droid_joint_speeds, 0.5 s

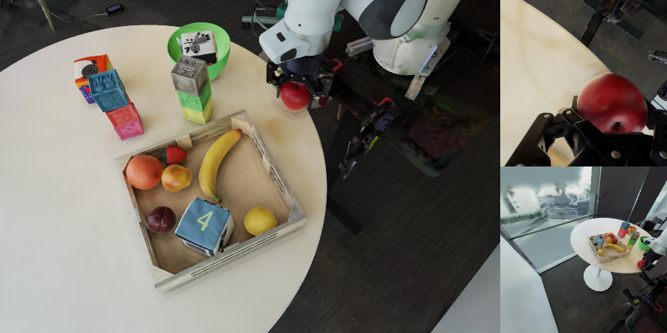R joints -10 -1 -2 -166 3 165 -43, 339 -71 31, 0 0 -100, -51 86 0, 75. Camera 747 234 648, -30 -34 -89, -75 66 0

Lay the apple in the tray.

[0.00, -0.10, 0.00, -0.01, -0.01, -0.08, 0.01, 0.64]
